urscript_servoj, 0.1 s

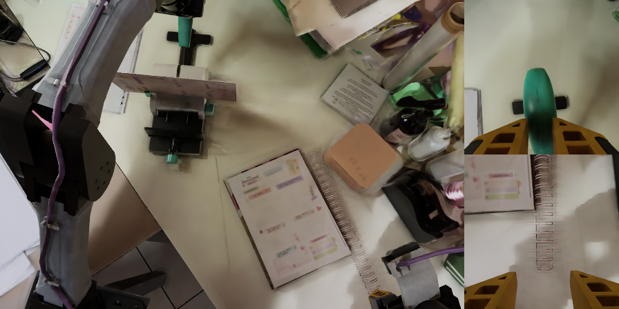R joints -31 53 39 -67 -20 -65, 156 -258 98, 29 22 -93, 58 -82 -1, 37. L joints -5 135 130 -58 -3 -7, 561 187 124, 44 1 -90, 5 -100 1, 14. Camera 156 4 758, 23 5 -97, 23 -97 0
servoj([-0.5440, 0.9295, 0.6735, -1.1631, -0.3486, -1.1294]) # right
rq_move(153) # right
servoj([-0.0884, 2.3632, 2.2616, -1.0145, -0.0483, -0.1280]) # left
rq_move(217) # left

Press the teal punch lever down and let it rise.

rq_move(152) # right
servoj([-0.0783, 2.3991, 2.2697, -1.0136, -0.0615, -0.1201]) # left
